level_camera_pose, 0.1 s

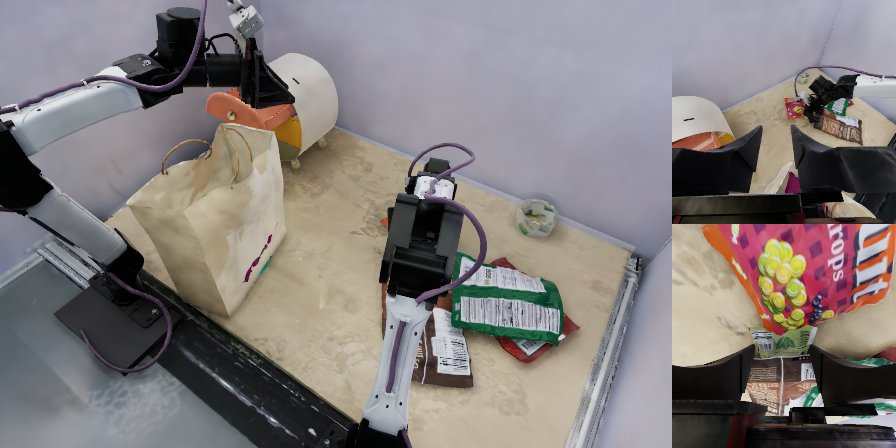R 184 796 642, -1 95 31, 100 1 0, 87. L -96 446 765, 94 17 31, 32 -6 -95, 44. Camera 819, 0 73 68, 100 0 0
R546699411499595531600501500087 L476611441594517531532494405044

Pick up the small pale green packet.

R546702410499595531600501500081
